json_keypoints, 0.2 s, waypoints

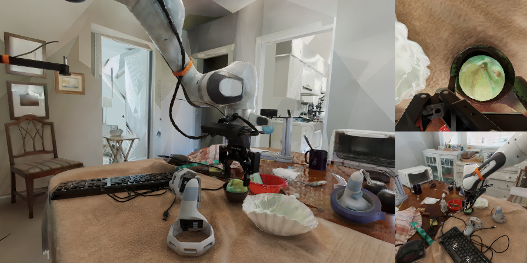R 663 -30 68, 1 0 -100, 9 100 1, 74. Camera 172 -384 267, 67 74 -9, 74 -67 3
{"arm": {"points": [661.9, -30.9, 188.0, 658.4, -77.0, 67.8, 667.3, 16.2, 68.3]}}

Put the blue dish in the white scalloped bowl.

{"arm": {"points": [661.5, -61.7, 245.9, 657.9, -84.4, 125.1, 678.5, -34.6, 127.2]}}
